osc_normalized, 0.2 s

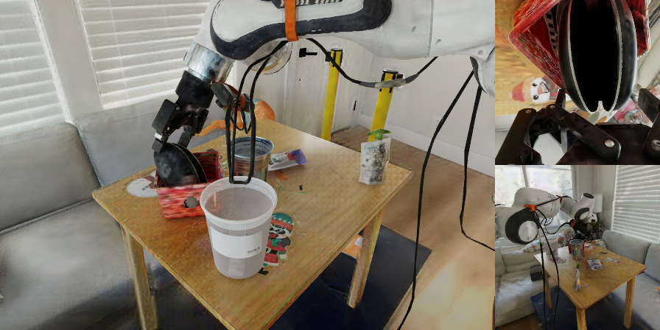R 796 204 114, 23 46 -86, -22 89 41, 88. Camera 328 590 435, 49 -70 -52, -82 -57 0

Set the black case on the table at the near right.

[-0.004, -0.002, 0.000, 0.000, 0.000, 0.000, -0.10]
